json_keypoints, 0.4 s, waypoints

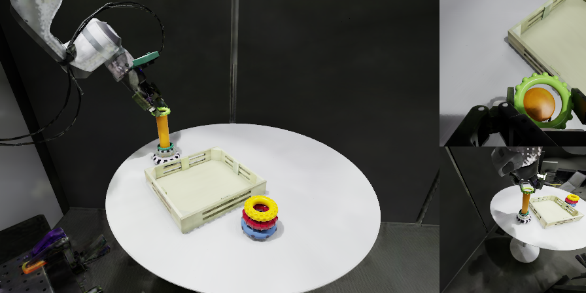R 626 273 207, 38 -48 -79, -78 -62 0, 65. Camera 187 -489 531, 60 64 -48, 72 -69 0
{"arm": {"points": [579.6, 330.5, 302.4, 659.0, 299.8, 207.7, 592.2, 246.7, 207.3]}}

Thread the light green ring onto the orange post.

{"arm": {"points": [579.6, 329.4, 250.2, 643.7, 285.7, 155.8, 608.1, 257.5, 155.6]}}
